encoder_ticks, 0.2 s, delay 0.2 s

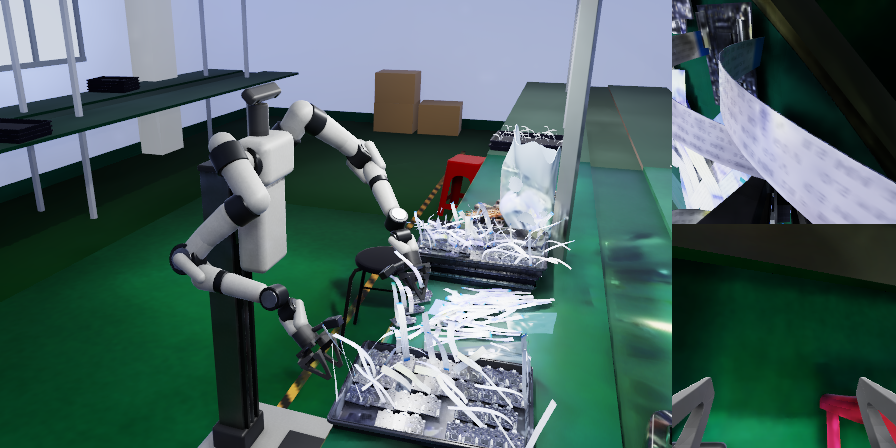R joints 48 28 16 -137 6 36 -3, 379 -306 -52, 75 -12 -65, 3 -98 21, 89. L joints -48 37 -76 -88 -34 3 -26, 526 40 20, 39 -40 -83, -57 60 -56, 10. Torso joints 695. Base. Camera 870 -1575 846, -33 88 -34, 93 36 0
2596,2369,2228,490,2112,2458,2013,89,1506,2463,1184,1051,1664,2084,1753,10,695,0,0,2048

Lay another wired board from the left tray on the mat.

2596,2369,2228,490,2112,2458,2013,89,1506,2463,1184,1051,1663,2082,1755,30,695,0,0,2048
